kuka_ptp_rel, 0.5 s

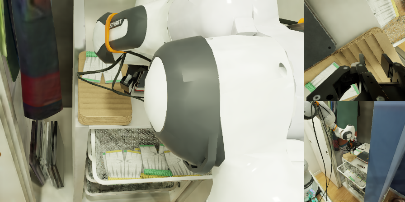R joints 9 15 -6 -126 4 142 -57, 553 33 126, 0 2 -100, -85 53 1, 33. Camera -10 184 885, 55 -22 -81, -9 -98 20

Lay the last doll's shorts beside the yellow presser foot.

PTP_REL {A1 -2.15, A2 21.43, A3 5.32, A4 35.28, A5 -3.06, A6 -13.88, A7 -17.24}
GRIP(33.1)
